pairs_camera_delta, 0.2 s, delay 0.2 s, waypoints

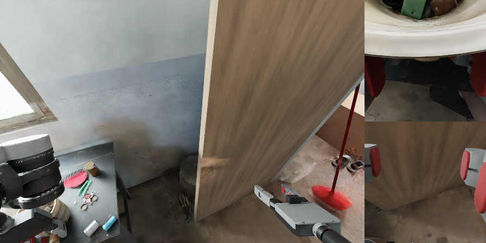R 409 313 733, 0 -4 100, 100 -2 0, 106. L -543 494 671, -3 68 73, 86 -35 36, 55. Base. Camera 840, 0 -72 -70

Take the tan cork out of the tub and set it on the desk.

R: position x=+0 y=-1 z=+0 rotation rx=+0.0 ry=-0.1 rz=-0.2 | L: position x=+2 y=+3 z=+0 rotation rx=-0.2 ry=+0.3 rz=+0.3 grip=-26 | base forward=+0 left=+0 turn_left=+0.0
